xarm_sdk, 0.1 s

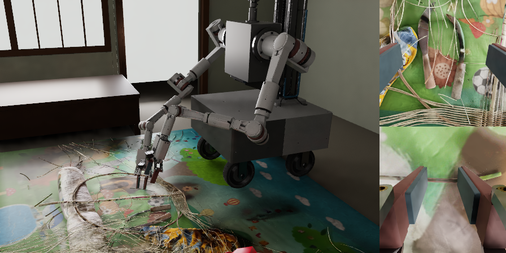R 608 19 18, 26 35 -90, 80 -59 0, 30. L 627 290 203, 37 3 -93, 7 -100 0, 77. Camera 941 1682 960, -32 -88 -34, -94 34 0
right.set_servo_cartesian([608.2, 19.0, 17.9, 179.8, -25.6, 53.6])
right.set_gripper_position(330)
left.set_servo_cartesian([626.6, 290.2, 202.6, -180.0, -22.0, 3.8])
left.set_gripper_position(833)

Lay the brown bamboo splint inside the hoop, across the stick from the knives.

right.set_servo_cartesian([609.3, 21.0, 18.1, 179.6, -25.7, 54.1])
right.set_gripper_position(328)
left.set_servo_cartesian([626.6, 289.9, 202.7, -180.0, -22.0, 3.8])
left.set_gripper_position(846)
